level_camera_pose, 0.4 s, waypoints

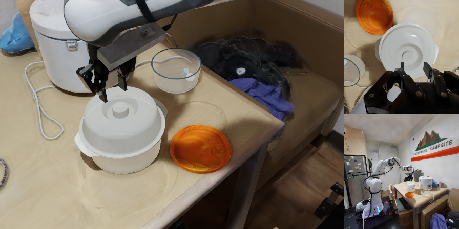R -131 562 615, 2 100 -1, -72 0 -69, 51. Camera 758, 0 72 70, 100 0 0
R467641404502600499428500431051

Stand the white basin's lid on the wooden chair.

R470647404500600500427500432052
